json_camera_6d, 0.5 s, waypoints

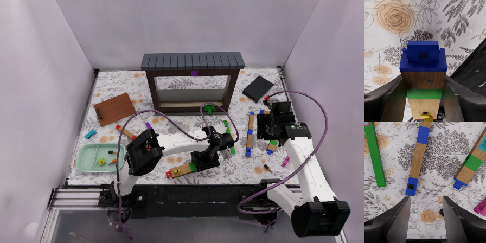R 341 51 884, 2 -6 100, 100 -1 -2, 39. L 62 198 928, -2 53 85, 31 81 -50, 40. Camera 949, -2 -51 -86
{"right": {"position": [0.341, 0.051, 0.884], "rotation": [-0.006, -0.998, -0.061, 1.000, -0.005, -0.020], "gripper": 0.039}, "left": {"position": [0.062, 0.198, 0.928], "rotation": [0.952, -0.249, 0.178, 0.306, 0.810, -0.501], "gripper": 0.040}}

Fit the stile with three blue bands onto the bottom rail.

{"right": {"position": [0.341, 0.051, 0.884], "rotation": [-0.008, -0.998, -0.061, 1.000, -0.007, -0.020], "gripper": 0.040}, "left": {"position": [0.072, 0.225, 0.940], "rotation": [1.000, -0.001, -0.025, -0.012, 0.859, -0.512], "gripper": 0.000}}
